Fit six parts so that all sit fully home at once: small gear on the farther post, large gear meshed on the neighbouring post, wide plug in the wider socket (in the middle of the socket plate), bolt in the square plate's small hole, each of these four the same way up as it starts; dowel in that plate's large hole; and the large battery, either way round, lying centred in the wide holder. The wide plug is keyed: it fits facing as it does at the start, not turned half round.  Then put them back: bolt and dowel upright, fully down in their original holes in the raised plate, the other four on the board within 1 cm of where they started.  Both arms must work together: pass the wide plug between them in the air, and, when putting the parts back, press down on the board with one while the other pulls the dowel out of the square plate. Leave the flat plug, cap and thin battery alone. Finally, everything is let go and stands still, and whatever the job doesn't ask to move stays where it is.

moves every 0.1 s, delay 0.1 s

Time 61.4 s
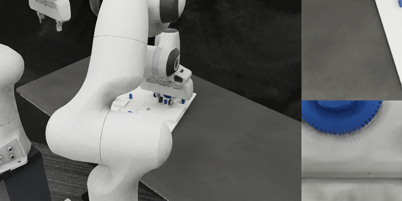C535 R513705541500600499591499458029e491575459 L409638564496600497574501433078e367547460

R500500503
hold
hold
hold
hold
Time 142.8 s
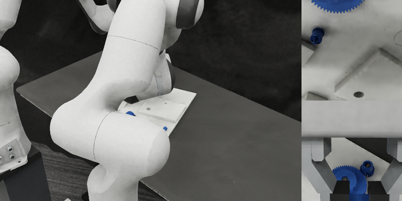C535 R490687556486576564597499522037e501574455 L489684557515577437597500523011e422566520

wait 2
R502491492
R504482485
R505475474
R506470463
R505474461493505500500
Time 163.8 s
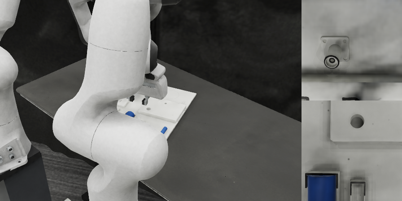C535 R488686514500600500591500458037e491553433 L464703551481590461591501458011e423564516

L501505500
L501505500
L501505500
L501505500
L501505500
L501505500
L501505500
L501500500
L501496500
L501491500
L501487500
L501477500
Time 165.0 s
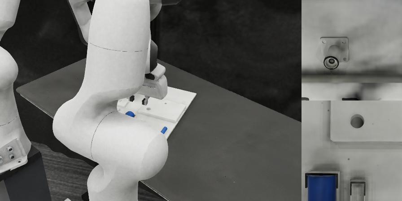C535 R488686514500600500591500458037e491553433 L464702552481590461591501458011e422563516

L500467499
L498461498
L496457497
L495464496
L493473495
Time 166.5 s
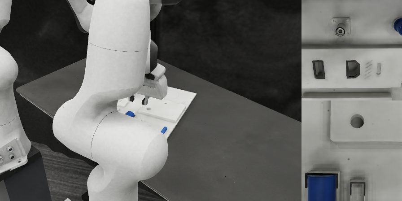C535 R488686514500600500591500458037e491553433 L463690551482590460591499458011e416557511

L502503500
L502503501
L502503501
L502503501
L501503502
L501503502
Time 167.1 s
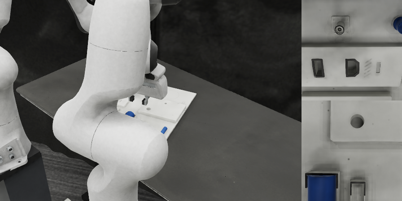C535 R488686514500600500591500458037e491553433 L463690551482590460591500458011e416557511

L501503503
L501503503
L501502503
L502501503
L502500502
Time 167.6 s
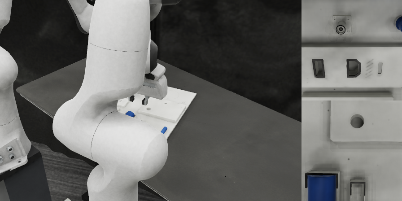C535 R488686514500600500591500458037e491553433 L463690551481590460591500458011e417557511

L502500502
hold
hold
hold
hold
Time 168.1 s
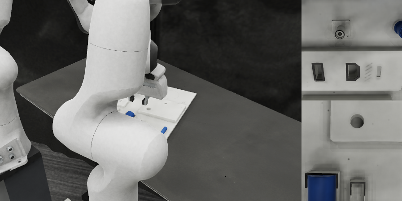C535 R488686514500600500591500458037e491553433 L464690552481590460591500458011e417558511

hold
L500505499
L500510499
L500515499
L500519500
L501518500
L501516500
L502512500
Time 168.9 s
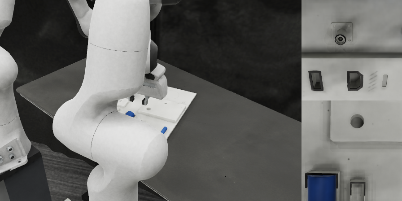C535 R488686514500600500591500458037e491553433 L463696551481590460591501458011e419560513

L503510500
L503509500
L503509500
L503508500
L503508500
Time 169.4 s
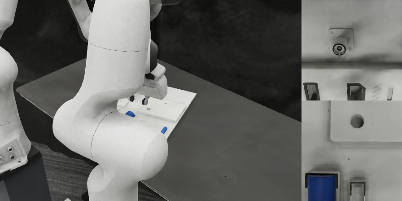C535 R488686514500600500591500458037e491553433 L463700551480590460591502458011e421562515

L503507500
L503506500
L503505499
L503505499
L503505499
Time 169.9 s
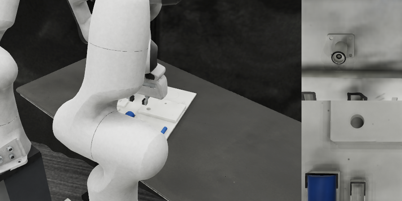C535 R488686514500600500591500458037e491553433 L463702552480590460591502458011e422563516

L503506499
L503506499
L503506499
L503505499
L503505499
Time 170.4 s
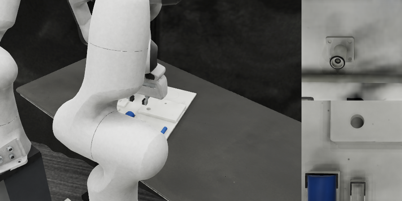C535 R488686514500600500591500458037e491553433 L463703552480590461591502458011e423564516

L503503499
L503502499
L503502499
L503502499
L503502499
L503502499
L501502498
L499502496
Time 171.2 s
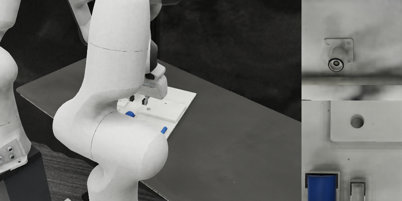C535 R488686514500600500591500458037e491553433 L463703552480590461590502457011e423564516

L497502495
L496502493
L494502492
L492502491
L492502491
L492502491
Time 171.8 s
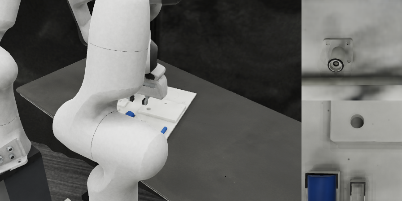C535 R488686514500600500591500458037e491553433 L463703552480590460590501457011e423564517

L492502491
L492502491
L493503492496498501490
L494503493493498502490
L494504493490499504490
L496504495488499505490
L498503499487499506490
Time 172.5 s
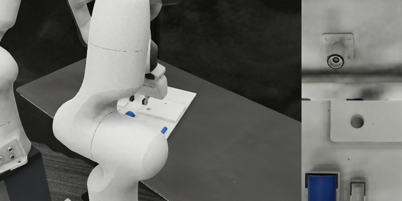C535 R488686514500600500591500458037e491553433 L463704551480588457591500458011e423565518

L498502499486499506490
L498501499486499506490
L499500500486499506490
L499500500489499505490
L500500501492499503490
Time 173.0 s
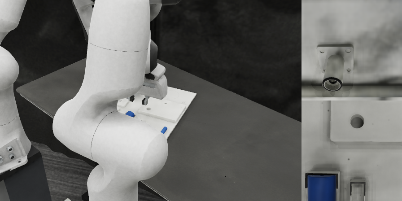C535 R488686514500600500591500458037e491553433 L463705551474579445591501458011e426570522

L500502501495499502490
L501503501497499501490
L501503501
L500503501
L500503501
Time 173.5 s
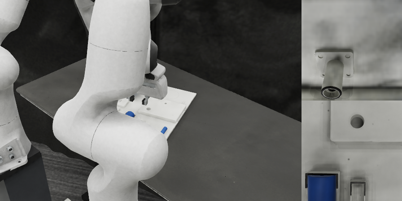C535 R488686514500600500591500458037e491553433 L463705552473577443591501458011e427572524

L500503501
L500503501
L500503501
L500503501
L500503501
L500501501
L500500501
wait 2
L500500501498499500522
L500500501498499500522
L500500501498499500521
hold
L500497500
L500497500
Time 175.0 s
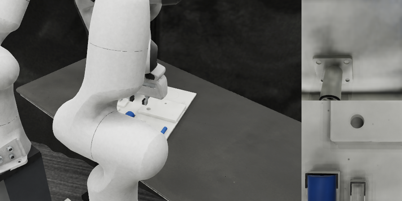C535 R488686514500600500591500458037e491553433 L463706552473577442591500458034e427573525

L499497500
L499486499
L499475499
L498466503501498500500
L496460508502495500500
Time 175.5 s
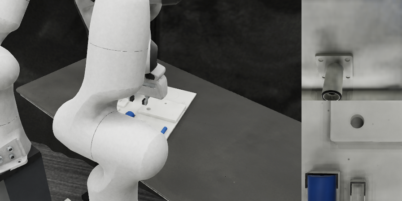C535 R488686514500600500591500458037e491553433 L463704552473576441591500458034e426573525

L490466520504488500500
L484475530506482500500
L479485538507479500500
L478491541507477501500
L480495542508476501500
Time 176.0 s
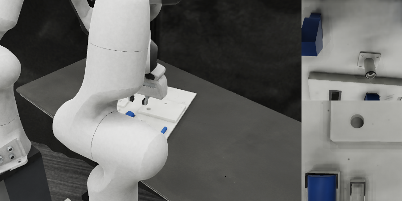C535 R488686514500600500591500458037e491553433 L460696562484579440596499473034e421569525

L483496542508476501500
L490497529506483501500
L492497525506483501500
L494499523506483501500
L495500518506486502500
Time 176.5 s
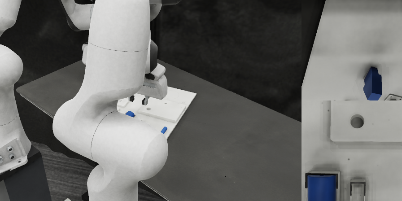C535 R488686514500600500591500458037e491553433 L455695576500582443600498498034e416569528

L494505515504490502500
L495509513503493502500
L497512511503495502500
L498511509503496502500
L499510506502497502466
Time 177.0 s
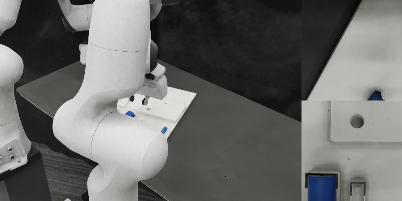C535 R488686514500600500591500458037e491553433 L453697581506584446600498507034e415570530

L499509504502498502466
L499509503502498502483
L499509503502498502500
L499510503502498502500
L499508502502498502500
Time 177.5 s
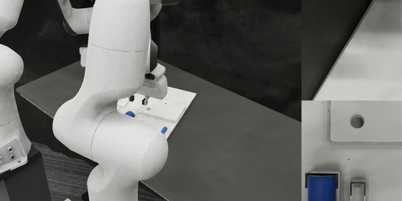C535 R488686514500600500591500458037e491553433 L453701581506584446600499508000e416572532

L500505502502498501500
L500502502502498501500
L500500502503499501500
L500499502503499501500
L499499502503499501500
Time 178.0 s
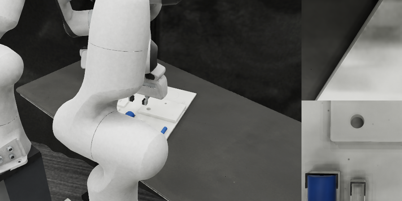C535 R488686514500600500591500458037e491553433 L453703582506584446600499509000e417573533

hold
hold
L499499498
L499499497
L499499497
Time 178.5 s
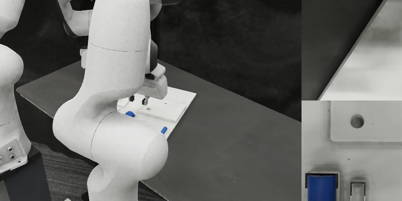C535 R488686514500600500591500458037e491553433 L453703583506585447600499510000e417573532

L498498497
L498498498
L498497498
L499497499
L500497499
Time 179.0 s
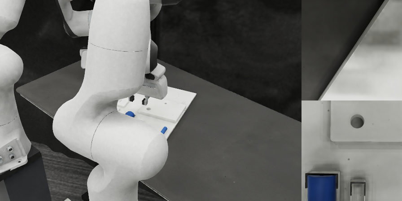C535 R488686514500600500591500458037e491553433 L453703582505585448600500510000e417573532

hold
hold
hold
R497501501e498501502
R488501504e494501504
R476502507e488502508
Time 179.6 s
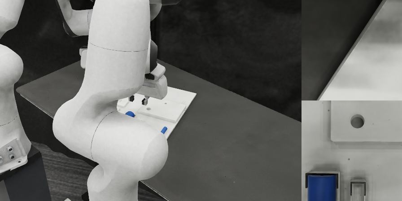C535 R488686514500600500591500459037e489553434 L453702582506585448600499510000e417572531

R461502511e482503511
R449503512e475504513
R440503513e469505513
R436502512e465505512
R436502510e464505510
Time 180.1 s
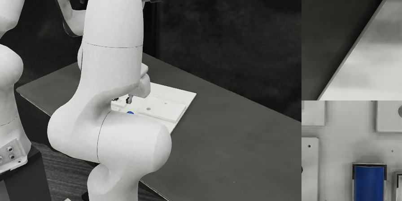C535 R469687518501600500591500459037e481554437 L453702582506585448600499510000e417572531

R439501508e465505507
R447500505e468504505
R458499503e474504503
R473499502e482502501
R487499502e491501501
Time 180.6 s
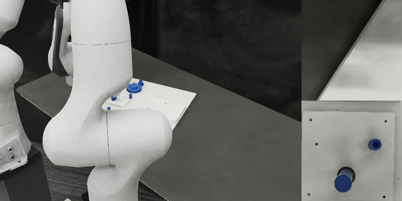C535 R448687520501600501592500460037e470556439 L453702582505585448600499510000e417572531

R498499502
R503499501
R503499500
hold
hold
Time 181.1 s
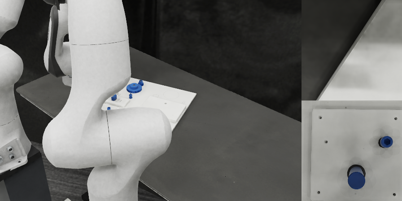C535 R447688520501600501591499459037e468556439 L453702582506585448600499510000e417572531

hold
hold
hold
hold
hold
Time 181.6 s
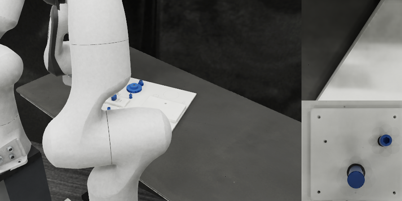C535 R447687520500600500591500458037e468557440 L453702582505585448600499510000e417573532

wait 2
R503507507 L500505501
R506515514 L500509501
R507522517 L500512501
R508529518 L500513501
R506532514 L501511502
R503532510 L501508502
R502524507 L502504503
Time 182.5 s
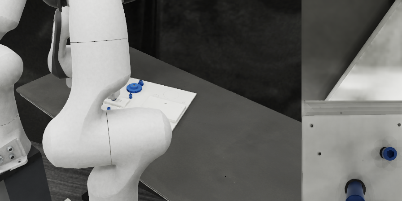C535 R449694524500600499590499457037e468560445 L452706581505585448600501510000e418574533

R501520505 L502502504
R501516505 L502501504
R502514505 L502501504
R502512505 L502501503
R502512505 L502502503
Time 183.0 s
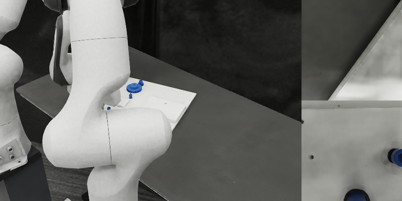C535 R449700524500600498590499457037e467564450 L452707581504585448600501510000e418575533

R502512505 L502502503
R502513505 L502502503
R502513504 L502502504
R502511504 L502502504
R501508504502498499500 L502501503
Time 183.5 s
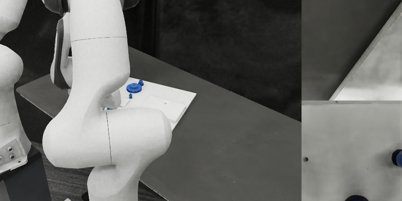C535 R449704524500600498590499457037e467566451 L452708581505585448599501510000e418575533

R501505505502498499500 L501501502
R501503505502498499500
R501503504502498499500
R501503503502498499500
R501504503502498499500
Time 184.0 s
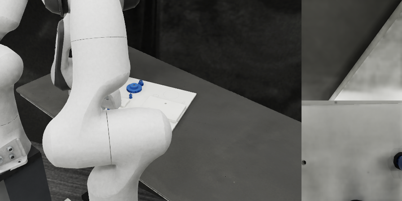C535 R449704525500600499590499457037e467567452 L453708582505585448600500510000e419576534

R500503502
R500502501
hold
hold
hold
